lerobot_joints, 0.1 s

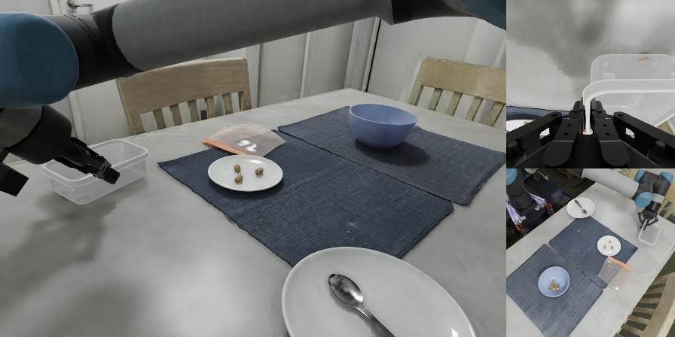R joints -153 -23 40 -97 -131 -74, 748 359 45, 17 -64 -75, 97 26 0, 5. Camera 240 514 319, 65 -61 -46, -66 -75 5
{"j1.pos": -152.5, "j2.pos": -22.6, "j3.pos": 40.4, "j4.pos": -96.9, "j5.pos": -130.8, "j6.pos": -73.7, "grip.pos": 5}

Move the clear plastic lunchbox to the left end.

{"j1.pos": -152.5, "j2.pos": -22.6, "j3.pos": 40.4, "j4.pos": -96.9, "j5.pos": -130.8, "j6.pos": -73.7, "grip.pos": 48}
